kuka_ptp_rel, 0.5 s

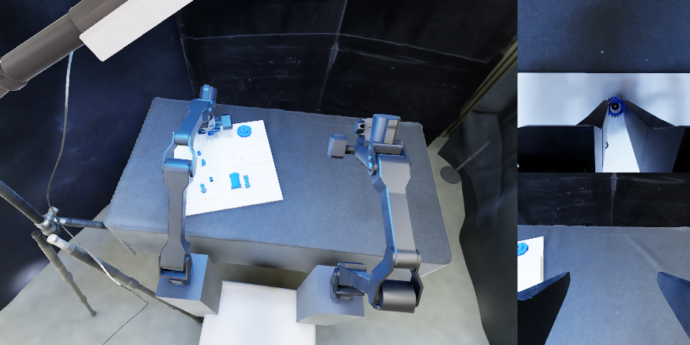R joints 1 71 74 -44 -1 1, 357 -246 285, 77 2 -64, 1 -100 -2, 86. L joints -1 138 117 -46 -7 -15, 560 256 38, 39 11 -91, 27 -96 0, 12. Camera -168 7 952, 51 3 -86, 8 -100 2

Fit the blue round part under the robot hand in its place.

L: PTP_REL {A1 0.07, A2 0.13, A3 -0.20, A4 0.64, A5 0.32, A6 0.17}
L: GRIP(0.0)
